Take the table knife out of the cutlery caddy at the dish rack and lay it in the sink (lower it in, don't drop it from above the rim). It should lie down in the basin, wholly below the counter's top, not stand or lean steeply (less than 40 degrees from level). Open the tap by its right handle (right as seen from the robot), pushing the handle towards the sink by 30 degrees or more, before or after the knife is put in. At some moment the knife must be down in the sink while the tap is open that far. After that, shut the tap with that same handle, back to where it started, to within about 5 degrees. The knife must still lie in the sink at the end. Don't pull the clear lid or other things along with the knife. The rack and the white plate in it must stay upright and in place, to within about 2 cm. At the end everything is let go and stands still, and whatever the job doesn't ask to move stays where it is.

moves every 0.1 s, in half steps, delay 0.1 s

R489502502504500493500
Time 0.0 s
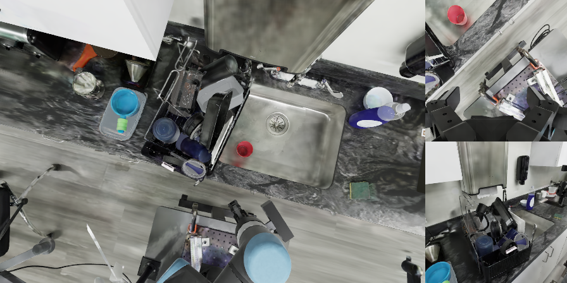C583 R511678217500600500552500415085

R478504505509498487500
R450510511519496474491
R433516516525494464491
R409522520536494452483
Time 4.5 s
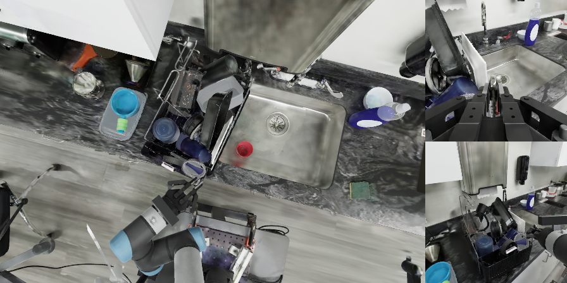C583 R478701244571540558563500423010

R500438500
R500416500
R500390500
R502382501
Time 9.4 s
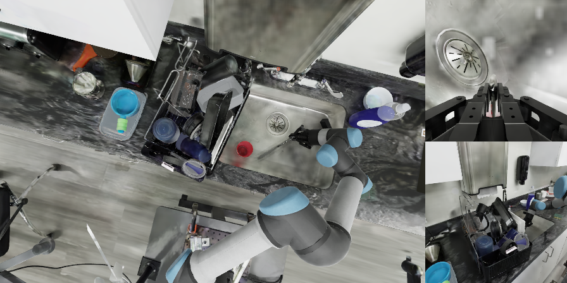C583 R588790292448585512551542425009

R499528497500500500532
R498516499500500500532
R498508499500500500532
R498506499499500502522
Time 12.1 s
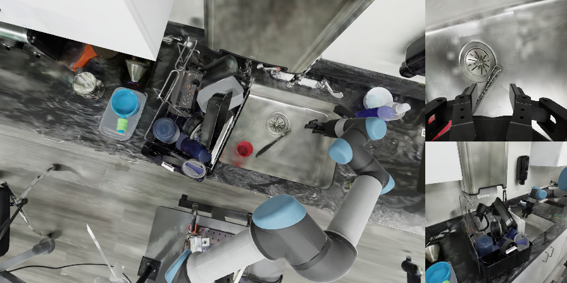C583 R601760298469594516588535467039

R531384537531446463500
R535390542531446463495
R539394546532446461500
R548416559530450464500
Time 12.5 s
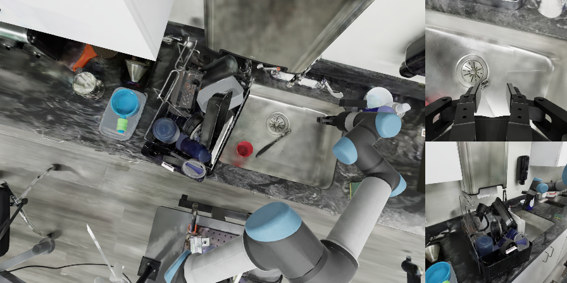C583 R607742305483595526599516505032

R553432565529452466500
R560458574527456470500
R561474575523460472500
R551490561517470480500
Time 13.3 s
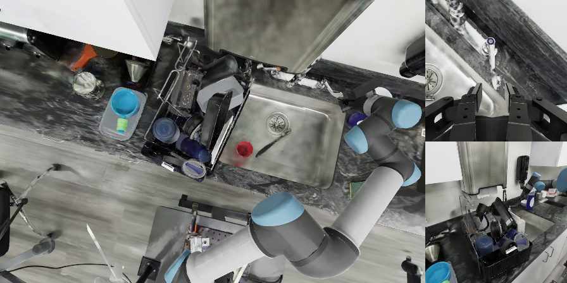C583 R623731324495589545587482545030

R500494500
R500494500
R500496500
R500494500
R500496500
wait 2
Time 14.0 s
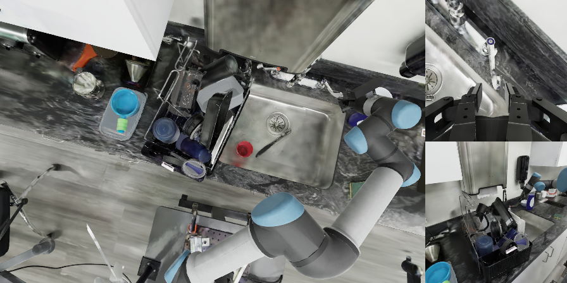C583 R623731324495589545587482545030

hold
R500512507
R500526514500502500500
R499548523
R498562529499504502500
R492560523499514502500
R487548513499524502500
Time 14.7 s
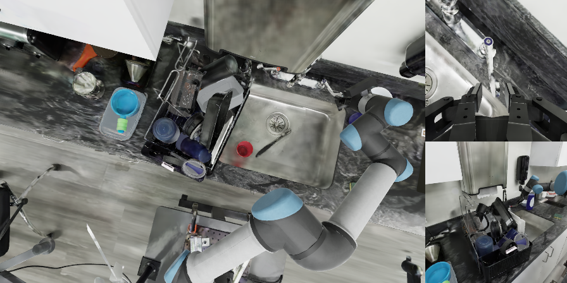C583 R623738328496589546588482543030

R478528498500534500500
R474512493500536500500
R470502491500540500500
R471500493500540500500
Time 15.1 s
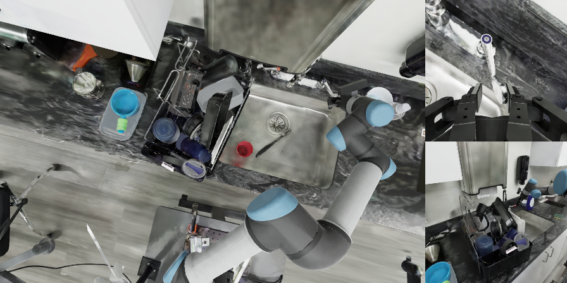C583 R620742328505589545595482524030

R470500495500540500500
R471500498500540500500
R469500499500540500500
R468500501500540500500
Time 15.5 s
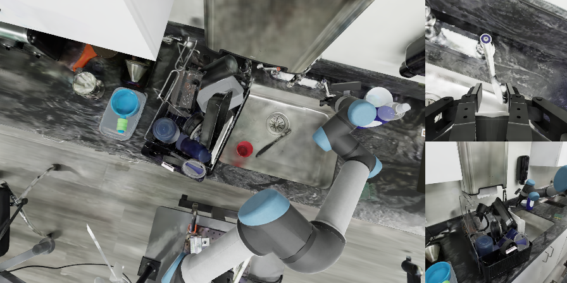C583 R615742327517589542598482499030

R467498503500538500500
R469498504500538500500
R473500504500532500500
R480500506500526500500
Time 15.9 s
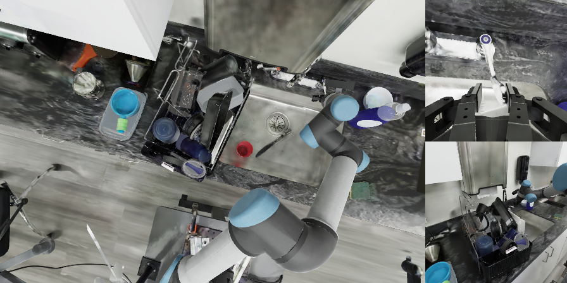C583 R610742327527589537595481475030

R488500504500512500500
R493500503
hold
hold
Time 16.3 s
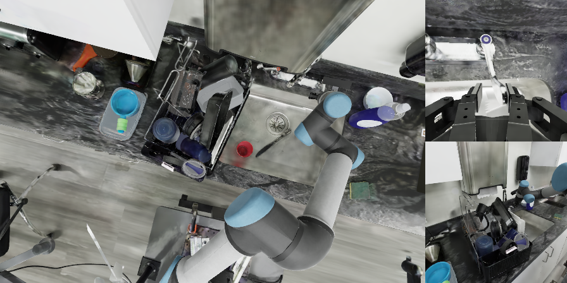C583 R608742327530589534593481468030

hold
R504500500499492502500
R510500499499484502500
R521500497500472500500
R527504496500464500500
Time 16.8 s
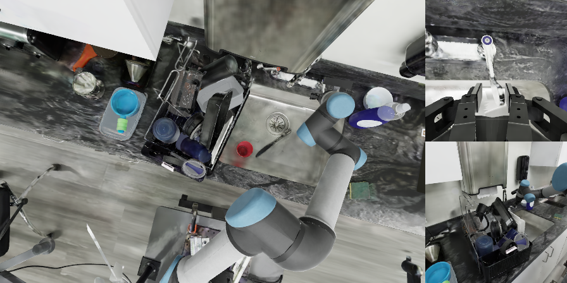C583 R609742327527589536595482474030

R533504497500458500500
R532506499499458502500
R532508502500458500500
R532510502500460500500
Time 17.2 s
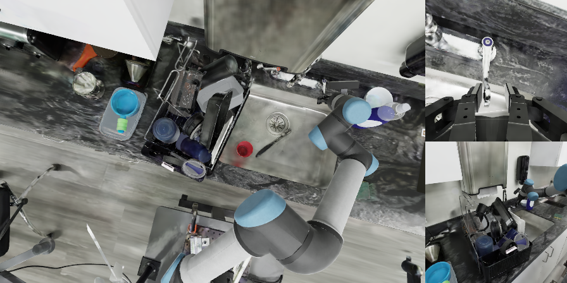C583 R614741327517589542598482499030

R533512504500460500500
R533512504499460502500
R532512509499458502500
R531510508499458502500
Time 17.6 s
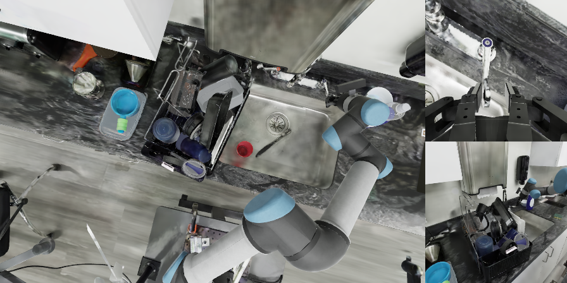C583 R619741329506589546595482524030

R527510510499462502500
R523512508498468499500
R517512506498478499500
R512512503500486500500
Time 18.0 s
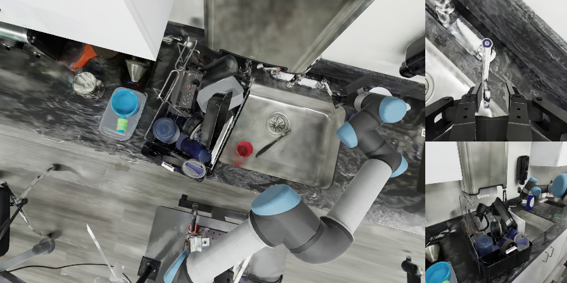C583 R623741331495589545587481546030

R509512501499490502500
R509512501499490502500
R507512500499494502500
R506512499
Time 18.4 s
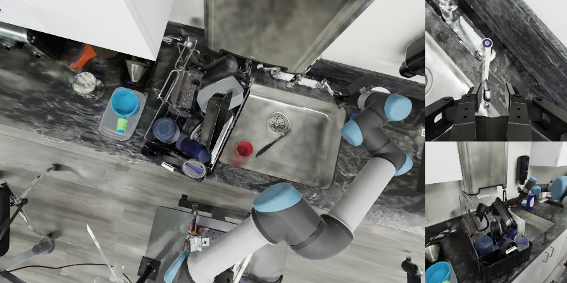C583 R625741332492589545583481552030

R505512496
R502512497
R502512497
R502512497
R502508497
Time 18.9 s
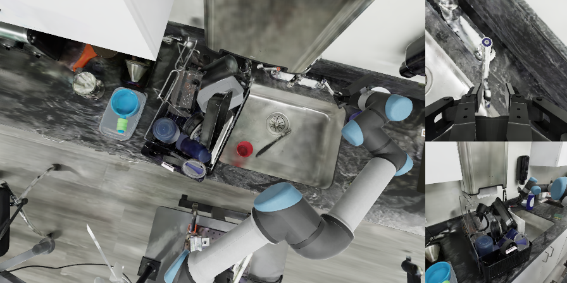C583 R625742332491589545583482552030

R501504498
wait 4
R502488494
R503474488
R499442468500500500519
R494418454500500500519
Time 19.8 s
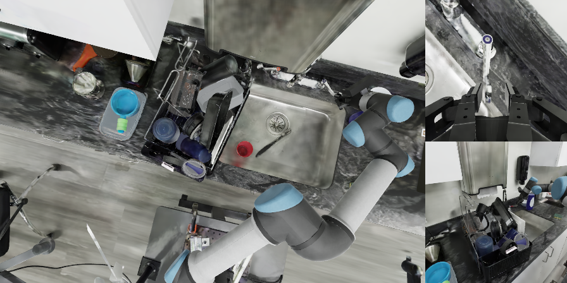C583 R625740330491589544584482552031

R477408436501500498540
R465414432501500498532
R465432444501500498536
R474448462501500498525
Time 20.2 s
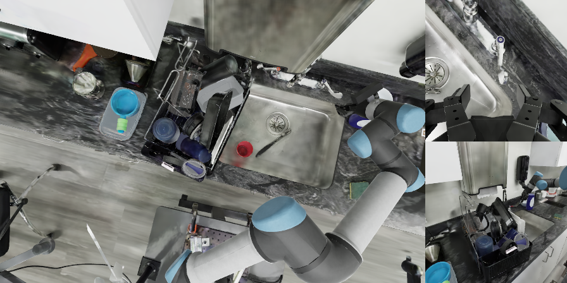C583 R621727319491589544584483552066

R489470484501500498512
R494480494
R500486500
R500490500
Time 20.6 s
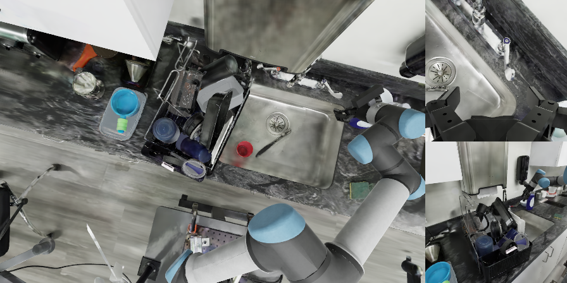C583 R619724316491589544584482552085

R500488500
R500488500
R500492500
hold
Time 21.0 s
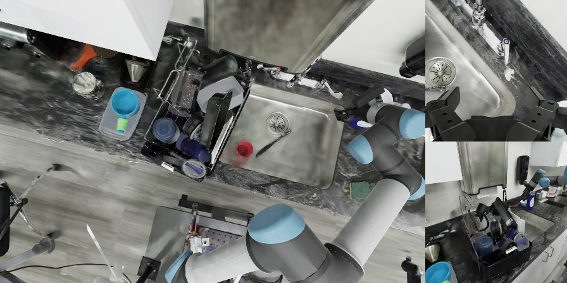C583 R619723315491589545583482552085

hold
hold
hold
hold
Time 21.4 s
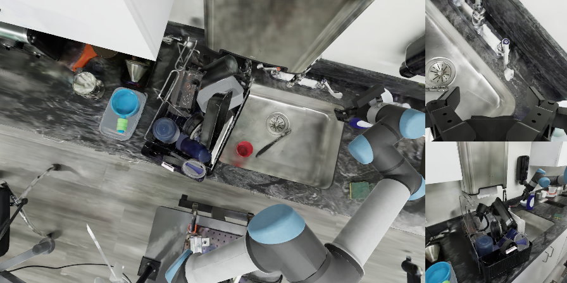C583 R619722315491589545583482552085

hold
hold
hold
hold
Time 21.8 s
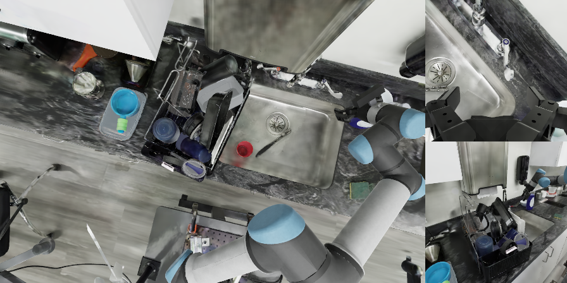C583 R619722315491589545583482552085

hold
hold
hold
hold
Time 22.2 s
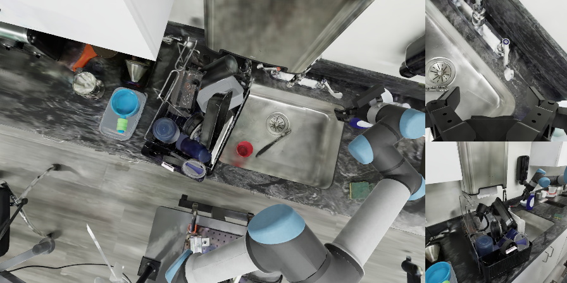C583 R619722315492589545583482552085

done
